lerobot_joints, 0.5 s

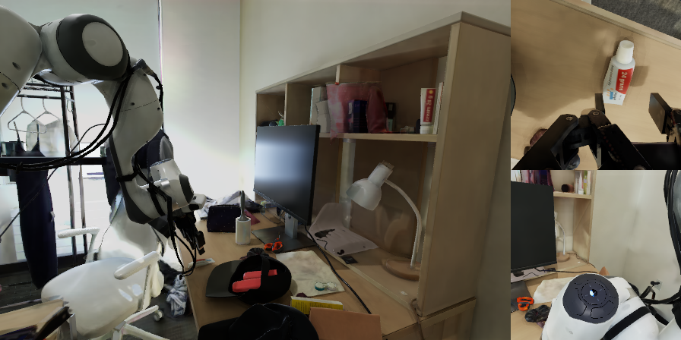R joints 31 32 -3 -124 -50 173 69, 521 324 66, 33 6 -94, -17 99 0, 48. Camera 225 -489 483, 55 82 -15, 83 -55 2
{"j1.pos": 31.0, "j2.pos": 32.2, "j3.pos": -3.1, "j4.pos": -123.7, "j5.pos": -49.9, "j6.pos": 173.5, "j7.pos": 69.1, "grip.pos": 55}

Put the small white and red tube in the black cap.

{"j1.pos": 35.0, "j2.pos": 34.4, "j3.pos": -7.0, "j4.pos": -123.0, "j5.pos": -51.0, "j6.pos": 174.6, "j7.pos": 74.3, "grip.pos": 55}
